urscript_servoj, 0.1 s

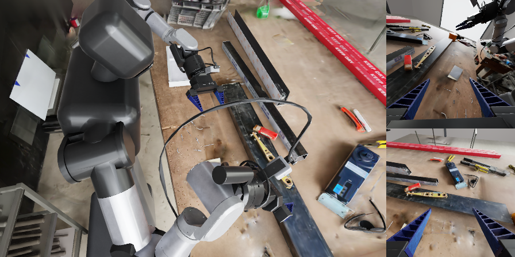R joints -19 -48 -27 -131 -60 90 -82, 444 -315 232, 79 22 -57, 28 -96 1, 103. L joints -45 88 -58 -119 -12 -27 -7, 346 72 174, 23 -92 -31, -90 -32 30, 103. Camera 151 -557 871, 11 61 -79, 98 -18 0
servoj([-0.3292, -0.8331, -0.4780, -2.2897, -1.0505, 1.5684, -1.4376]) # right
rq_move(0) # right
servoj([-0.7872, 1.5366, -1.0045, -2.0690, -0.2037, -0.4782, -0.1264]) # left
rq_move(0) # left

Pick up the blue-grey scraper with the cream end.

servoj([-0.9954, 1.3526, -1.1267, -1.9857, -0.4087, -0.5453, -0.3218]) # left
